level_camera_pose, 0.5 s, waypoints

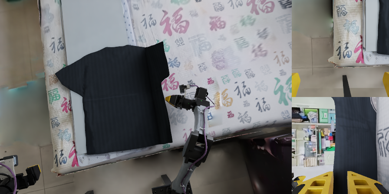R 126 1095 234, -94 19 29, 20 98 0, 12. L -497 875 -111, -8 89 44, 98 -1 20, 93. Camera 1200, 1 98 22, 100 -1 0
R531774309406519529520598500012 L376719222492589544598499520093

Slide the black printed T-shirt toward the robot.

R531774309406520529521598500028
